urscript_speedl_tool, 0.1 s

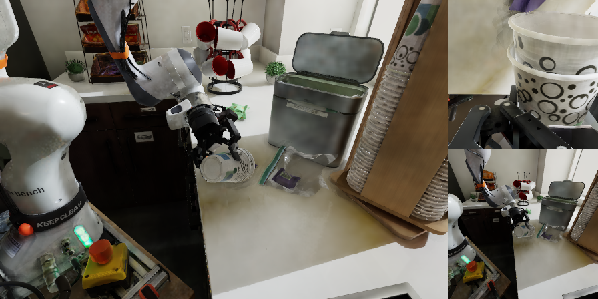R 4 345 448, 40 41 -82, 69 -72 -3, 75. Camera 419, 0 55 84, 100 0 0

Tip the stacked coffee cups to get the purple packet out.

speedl(in_tool([0.000, 0.000, 0.000, 0.02, 0.00, 0.03]), a=5)
rq_move(42)
